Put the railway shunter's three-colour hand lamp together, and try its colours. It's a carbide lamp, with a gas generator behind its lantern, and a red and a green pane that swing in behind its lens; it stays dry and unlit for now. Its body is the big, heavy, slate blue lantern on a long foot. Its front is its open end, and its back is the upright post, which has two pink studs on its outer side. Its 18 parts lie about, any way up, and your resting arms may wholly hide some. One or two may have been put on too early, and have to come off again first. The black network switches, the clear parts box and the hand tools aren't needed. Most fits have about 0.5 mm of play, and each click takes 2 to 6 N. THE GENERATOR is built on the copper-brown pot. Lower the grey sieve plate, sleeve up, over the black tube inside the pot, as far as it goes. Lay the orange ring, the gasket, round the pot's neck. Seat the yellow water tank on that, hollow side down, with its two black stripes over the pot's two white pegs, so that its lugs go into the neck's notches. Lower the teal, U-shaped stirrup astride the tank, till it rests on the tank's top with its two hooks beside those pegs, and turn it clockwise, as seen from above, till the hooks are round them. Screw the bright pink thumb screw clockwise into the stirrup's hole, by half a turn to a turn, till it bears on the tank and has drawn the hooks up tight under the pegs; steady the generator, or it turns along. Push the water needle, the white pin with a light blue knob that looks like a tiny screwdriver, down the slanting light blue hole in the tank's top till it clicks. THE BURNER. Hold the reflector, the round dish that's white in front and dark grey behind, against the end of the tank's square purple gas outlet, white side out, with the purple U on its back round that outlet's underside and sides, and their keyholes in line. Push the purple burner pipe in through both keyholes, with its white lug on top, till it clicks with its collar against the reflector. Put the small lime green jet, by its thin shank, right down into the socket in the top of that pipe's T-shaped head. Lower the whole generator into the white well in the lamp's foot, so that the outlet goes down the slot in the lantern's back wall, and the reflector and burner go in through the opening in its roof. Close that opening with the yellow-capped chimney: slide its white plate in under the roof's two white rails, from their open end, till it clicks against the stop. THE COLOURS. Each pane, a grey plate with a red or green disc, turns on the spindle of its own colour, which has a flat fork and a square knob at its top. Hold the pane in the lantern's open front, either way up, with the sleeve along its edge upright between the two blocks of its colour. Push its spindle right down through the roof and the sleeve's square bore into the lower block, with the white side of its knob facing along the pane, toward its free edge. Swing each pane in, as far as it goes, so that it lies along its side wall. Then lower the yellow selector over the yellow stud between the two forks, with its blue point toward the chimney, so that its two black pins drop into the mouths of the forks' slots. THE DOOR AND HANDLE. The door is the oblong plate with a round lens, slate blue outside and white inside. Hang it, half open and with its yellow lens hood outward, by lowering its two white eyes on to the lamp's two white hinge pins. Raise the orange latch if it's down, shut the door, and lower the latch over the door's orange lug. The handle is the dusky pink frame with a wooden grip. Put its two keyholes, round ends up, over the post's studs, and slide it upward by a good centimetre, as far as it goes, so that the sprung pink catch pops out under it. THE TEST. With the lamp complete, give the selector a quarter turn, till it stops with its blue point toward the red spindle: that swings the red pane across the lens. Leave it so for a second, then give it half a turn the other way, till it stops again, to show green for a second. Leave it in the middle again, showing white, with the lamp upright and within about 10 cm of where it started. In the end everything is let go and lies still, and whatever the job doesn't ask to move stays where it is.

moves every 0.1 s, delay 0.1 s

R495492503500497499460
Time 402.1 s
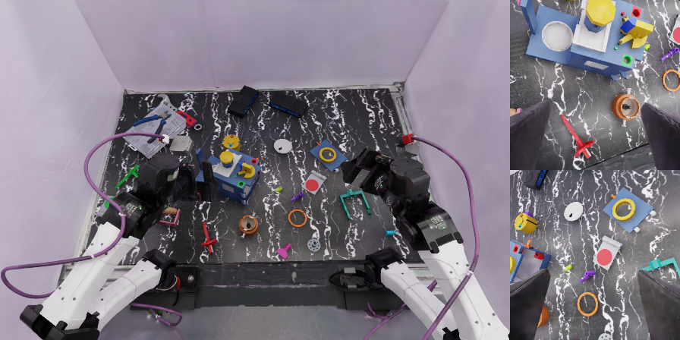C560 R558682353492542590591539490086 L462685350535556575593474476087

R490484505500494498460
R477479511501488496461
R467474517503482494488
R458478519505477493492
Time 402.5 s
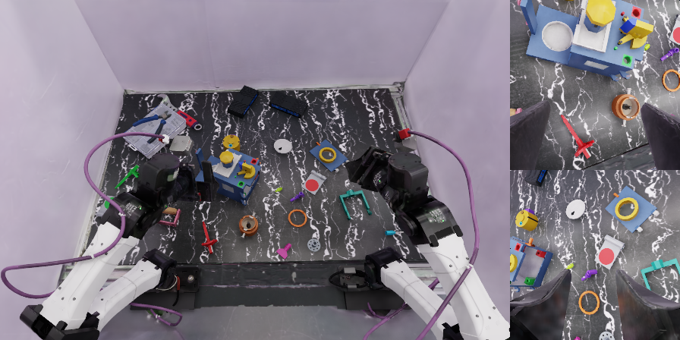C560 R556680354489545589592537493040 L462685350535556575593474476087

R454480521506475492500
R452480521509474493500
R450479521511473494500
R449480519512473495500
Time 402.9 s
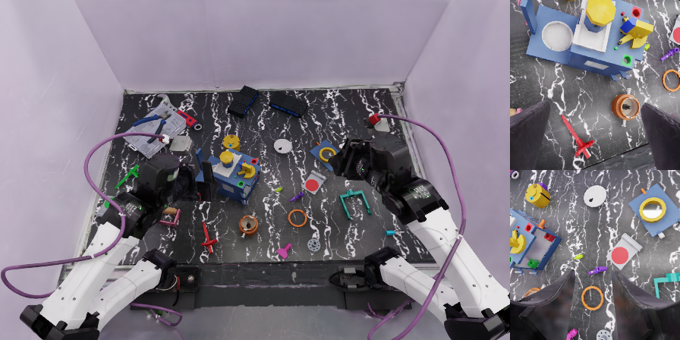C560 R544681359473549583595529513036 L462685350535556575593474476087

R448481518513473496500
R460479514513479498500
R460479512514479499500
R458479512514479499500
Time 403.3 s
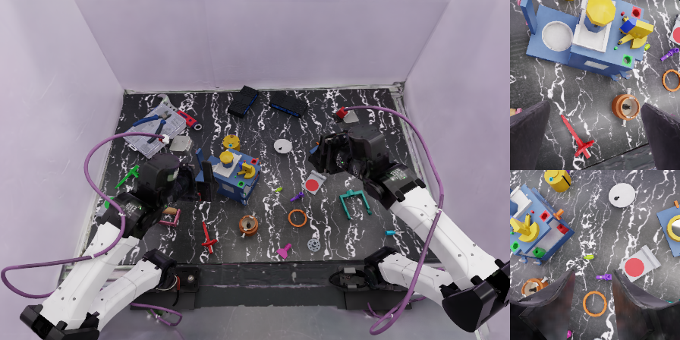C560 R533685362459551576591523534036 L462685350535556575593474476087

R463480511513482500500
R458485510512481500500
R457487509513480500500
R462485508513482501500
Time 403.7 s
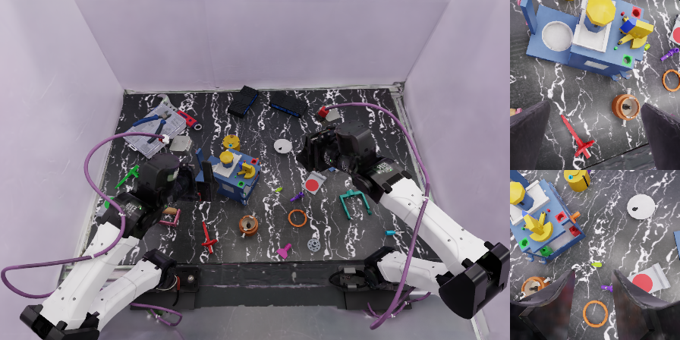C560 R524686364449549571585518549036 L462685350535556575593474476087

R458489507513481500500
R456489506514480501500
R460487505513482501500
R457492504513481501500
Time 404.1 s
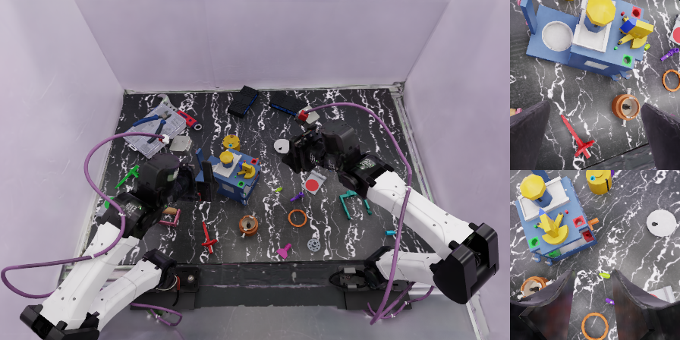C560 R514690365439548563576513563036 L462685350535556575593474476087

R457493504513480502500
R459490503513482503500
R460494502513482503500
R463493501513484504500
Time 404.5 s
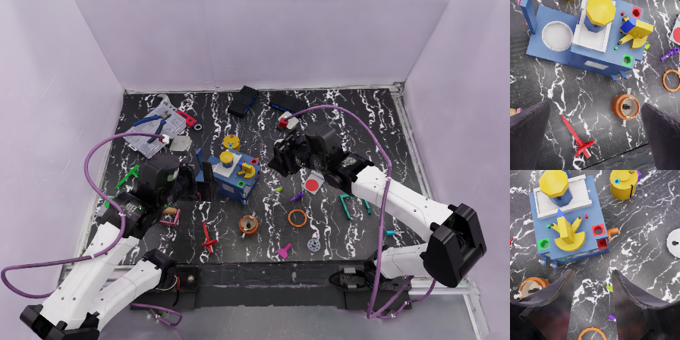C560 R506695366432548556567509574036 L462685350535556575593474476087

R465493501513485504500
R469495500511487504500
R473495499510489503500
R478495500508491503500
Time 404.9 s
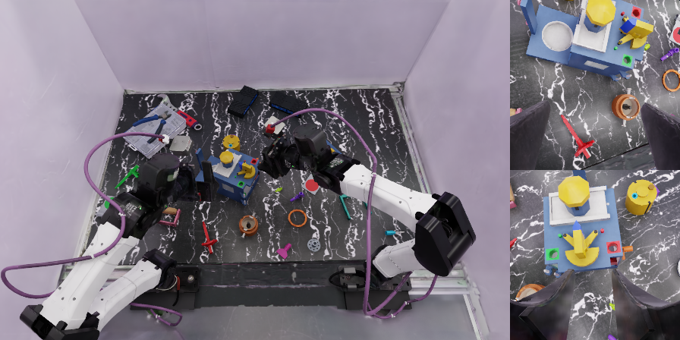C560 R498698366425544550557504582036 L462685350535556575593474476087

R482496500507493503500
R484497500506494503500
R486497500506495503500
R486498499505495503500
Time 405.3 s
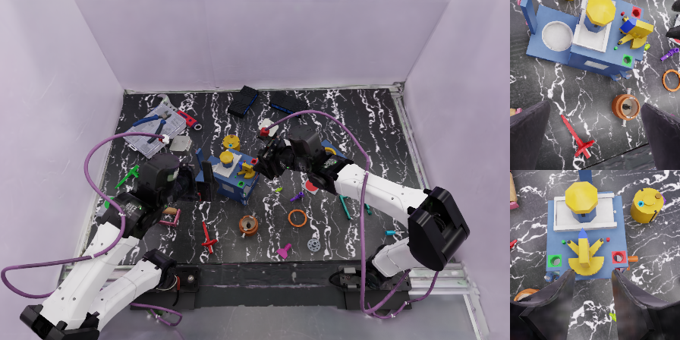C560 R494700366423543547553502585036 L462685350535556575593474476087

R486501498505495502500
R489501498504495502500
R491500497504495502500
R493498498504496502500
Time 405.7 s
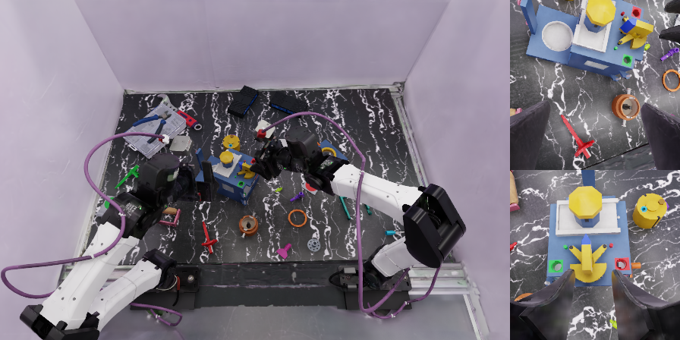C560 R492701366422541546551501586036 L462685350535556575593474476087

R493496498503497502500
R494496498503497502500
R494496498503497501500
R494497498503497501500
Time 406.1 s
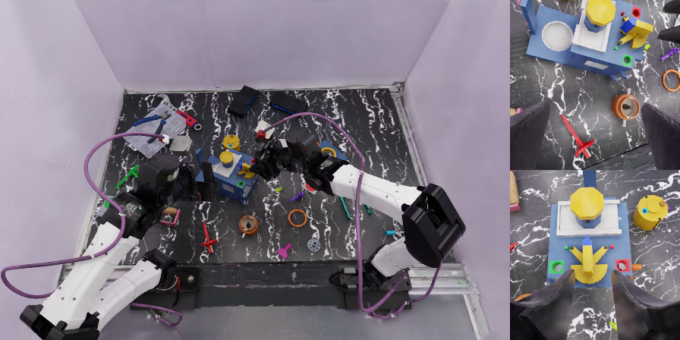C560 R492701366421541546551500586036 L462685350535556575593474476087

R496498499
R498499499
hold
hold
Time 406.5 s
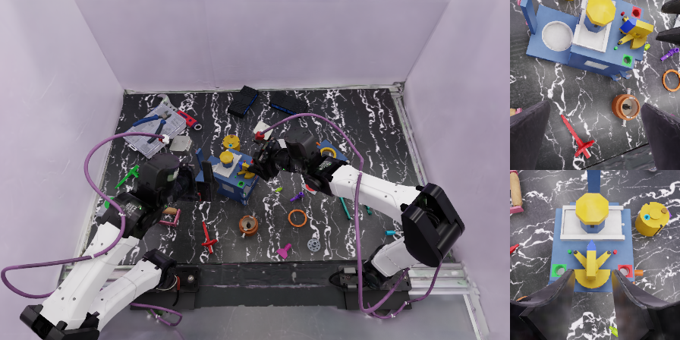C560 R490700366419539545548499588036 L462685350535556575593474476087

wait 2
R497506501
R493511501499500501500
R491515502
R491515502
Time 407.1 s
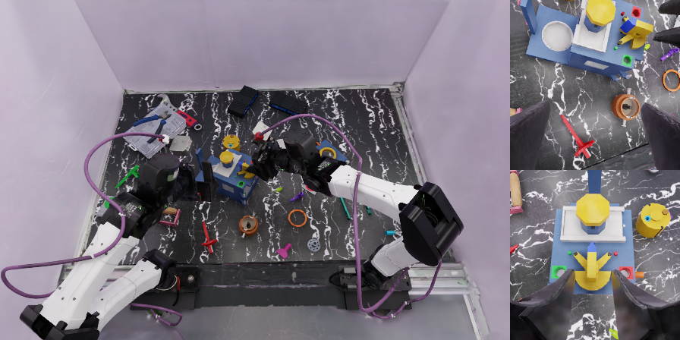C560 R490702366419539544548498588036 L462685350535556575593474476087

R493510503
R495503503
R496502503
R496504504
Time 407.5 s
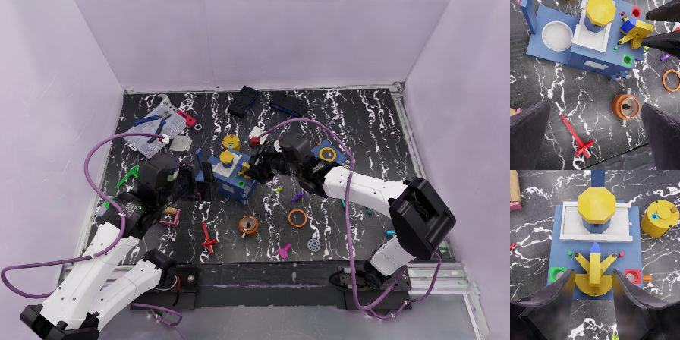C560 R488706366419539543547499588036 L462685350535556575593474476087

R495507504
R495509504
R497507503
R498503503
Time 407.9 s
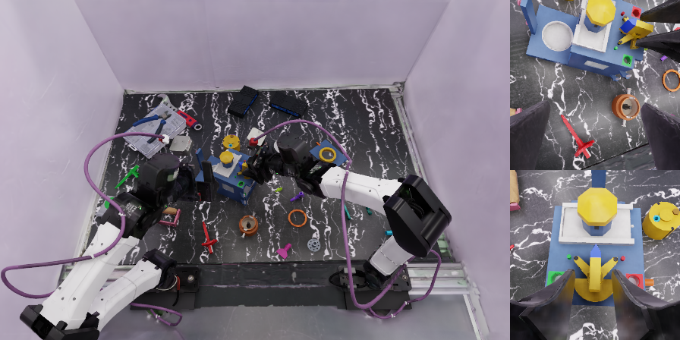C560 R486708367418539543546498589036 L462685350535556575593474476087

R500500503
R500499503
R500500503
R500500502
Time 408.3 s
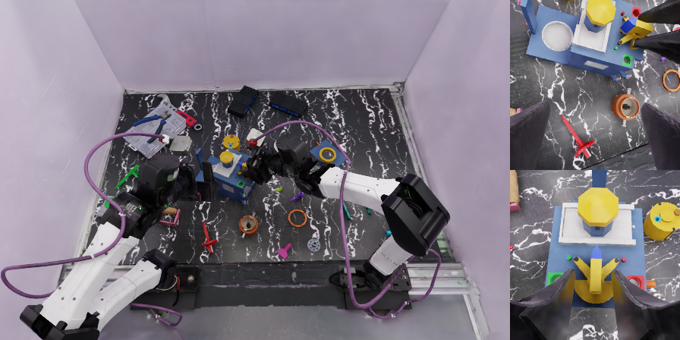C560 R486708367418538543546498589036 L462685350535556575593474476087

hold
R500500501499502501464
R500500501499501501464
R501500501500501500476
R500500500500500500485
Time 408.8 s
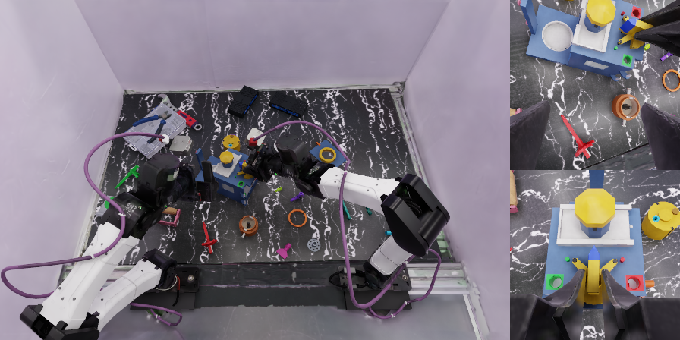C560 R486708367419538544548499588015 L462685350535556575593474476087

R500500500500500500485
R500500500500500500485
R500496499500499500490
R500491498501498500490
R500487499
R501483499
R501479499
R501475499
R501470499
R501467499
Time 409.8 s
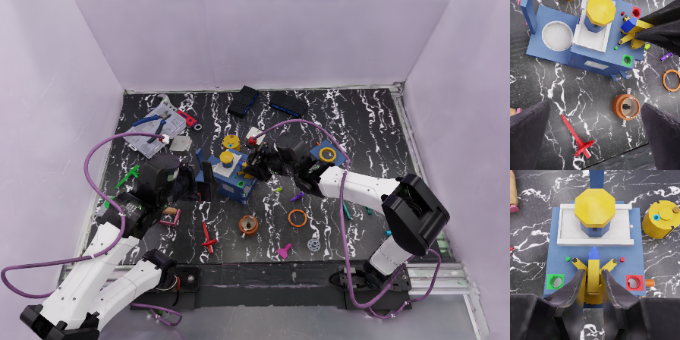C560 R486708367419539544548500588015 L462685350535556575593474476087

R501469499
R501473499
R501477499
R501479499
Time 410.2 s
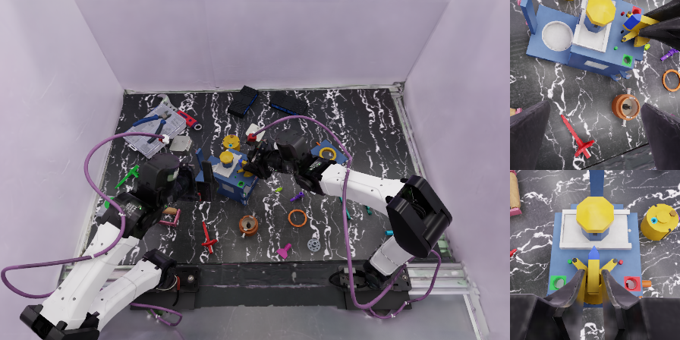C560 R486705367419540544548500588015 L462685350535556575593474476087

R501481499
R500485499
R499493501
R499501502
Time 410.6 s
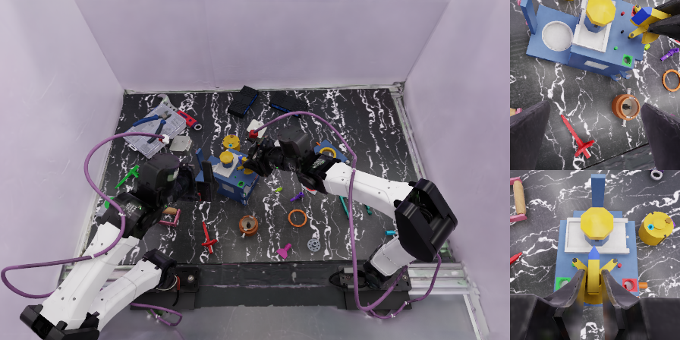C560 R486699367418537544547499588015 L462685350535556575593474476087

R500504502
R500504502
R499503501
R499504501
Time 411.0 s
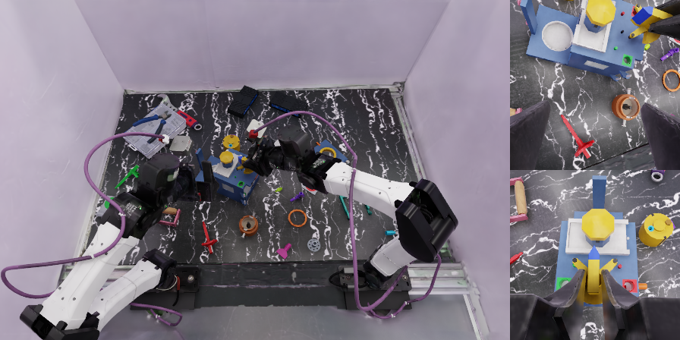C560 R486699367418537544546499589015 L462685350535556575593474476087

R499503501
R500503502
R499503501
R499503501
R499502501
hold
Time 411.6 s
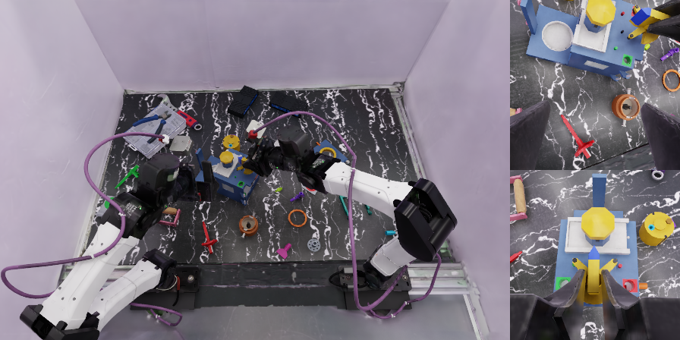C560 R486700367418538543546499589015 L462685350535556575593474476087

hold
hold
hold
hold
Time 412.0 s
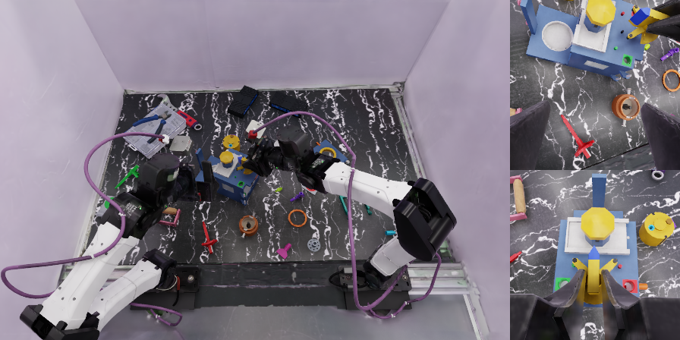C560 R486700367418538543546499589015 L462685350535556575593474476087

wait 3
R500491503
R500481506500502500490
R500479521499504500490
R500483533499507500490
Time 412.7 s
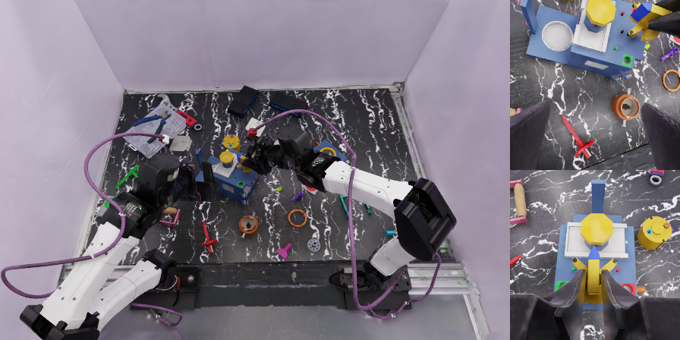C560 R485696368418536544546498589015 L462685350535556575593474476087

R503495535497508498490
R506510538495509497490
R506516538495509497490
R505511529496508498490
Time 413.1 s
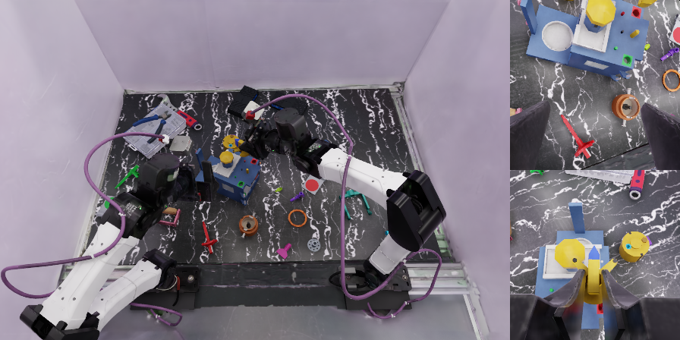C560 R483693379420535549551498586015 L462685350535556575593474476087

R506512532497509499490
R507511535498509500490
R507511542499510500490
R509515547499512501490
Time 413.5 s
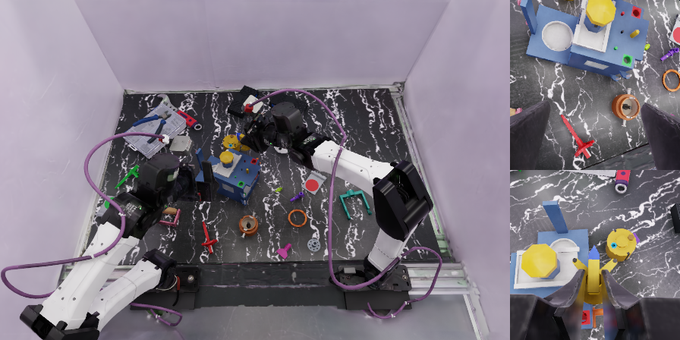C560 R484698388424538552556498583015 L462685350535556575593474476087

R510517546499512501490
R510516545500512502490
R507507534500509502490
R509508533501509503490
